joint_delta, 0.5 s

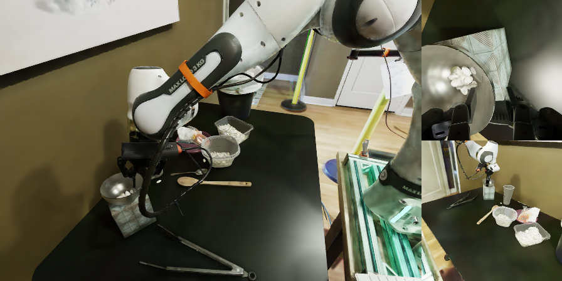R joints 13 44 4 -88 16 142 49, 710 247 166, 10 27 -96, -70 -66 -26, 40. Camera 328 551 645, 34 -73 -60, -92 -40 -3

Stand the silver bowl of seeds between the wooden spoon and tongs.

R500500500500500500498460
